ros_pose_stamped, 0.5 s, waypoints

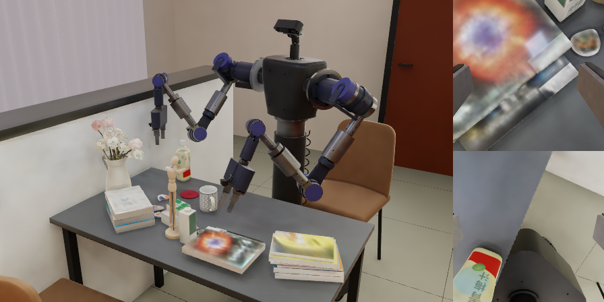R 426 -476 181, 1 -2 -100, -68 -73 1, 90. L 534 301 157, 43 -3 -90, -23 -97 -8, 70. Camera 1327 1480 891, -53 -78 -34, -83 56 0
right_pose: {position: {x: 0.4263, y: -0.4758, z: 0.1809}, orientation: {x: 0.931, y: -0.365, z: 0.010, w: 0.007}}
right_gripper: {position: 0.0896}
left_pose: {position: {x: 0.5338, y: 0.3014, z: 0.1571}, orientation: {x: -0.967, y: 0.122, z: -0.222, w: 0.011}}
left_gripper: {position: 0.0700}

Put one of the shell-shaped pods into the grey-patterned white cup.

right_pose: {position: {x: 0.4263, y: -0.4757, z: 0.1808}, orientation: {x: 0.931, y: -0.365, z: 0.009, w: 0.007}}
left_pose: {position: {x: 0.5234, y: 0.2634, z: 0.1396}, orientation: {x: -0.959, y: 0.174, z: -0.225, w: -0.005}}
left_gripper: {position: 0.0698}
